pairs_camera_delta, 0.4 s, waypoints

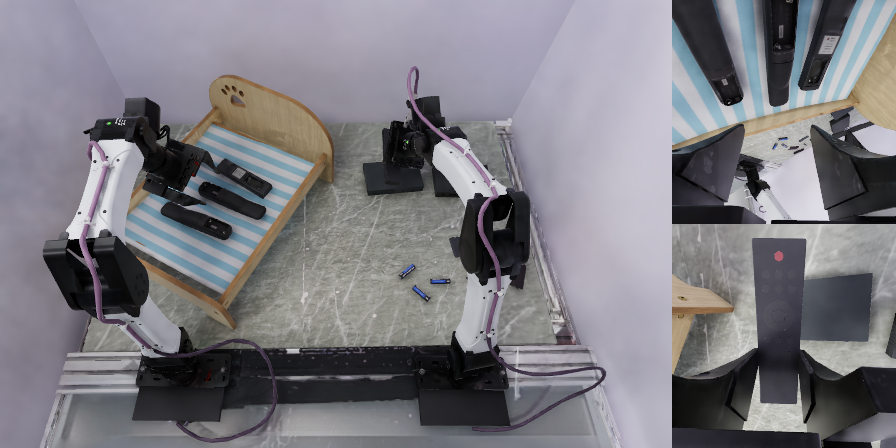R 148 -163 1040, -26 -15 95, 95 10 28, 41. L -290 -86 900, 19 20 96, 37 -92 11, 70. Camera 958, 2 -50 -86

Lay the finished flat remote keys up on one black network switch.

R: position x=+50 y=-9 z=+43 rotation rx=-6.5 ry=+12.3 rz=-11.7 grip=-41 | L: position x=-50 y=+42 z=+27 rotation rx=-18.3 ry=-10.7 rz=+4.4 grip=-1
